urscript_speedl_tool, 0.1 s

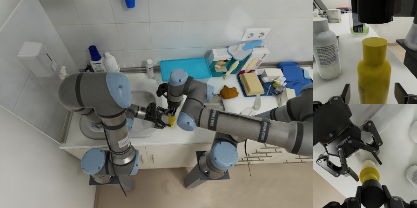R 84 845 459, 0 100 0, 68 0 73, 33. L 78 959 461, 93 34 -12, -13 0 -99, 67. Camera 1015, -1 85 52, 100 1 0

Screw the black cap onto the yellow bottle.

speedl(in_tool([0.000, 0.000, 0.000, 0.00, 0.00, 0.00]), a=5) # right
rq_move(255) # right
speedl(in_tool([0.000, -0.005, 0.012, 0.00, 0.00, 0.00]), a=5) # left
rq_move(58) # left
